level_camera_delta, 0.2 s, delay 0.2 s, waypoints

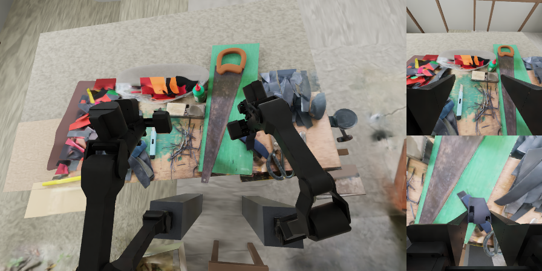R 113 664 213, -5 98 17, 96 0 28, 35. L -227 494 219, 2 63 78, 100 -2 -1, 85. Camera 778, -10 96 27, 99 10 0

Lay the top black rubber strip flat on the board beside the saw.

R496498506507502502496 L500500500500500500500
